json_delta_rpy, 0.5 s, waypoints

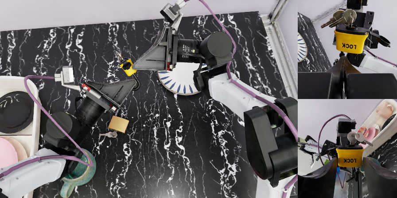R 410 -28 287, 6 99 14, 55 8 -83, 47. L 375 -5 259, 74 -64 21, -42 -19 89, 0. Camera 55 -33 847, 41 -2 -91, -9 -100 -1

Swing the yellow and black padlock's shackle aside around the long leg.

{"right": {"position": {"x": -5.7, "y": -4.6, "z": 14.8}, "rotation": {"roll": 3.0, "pitch": 0.4, "yaw": 1.0}, "grip": 0.00}, "left": {"position": {"x": -19.9, "y": 16.4, "z": -9.0}, "rotation": {"roll": -1.0, "pitch": -1.3, "yaw": -1.6}}}
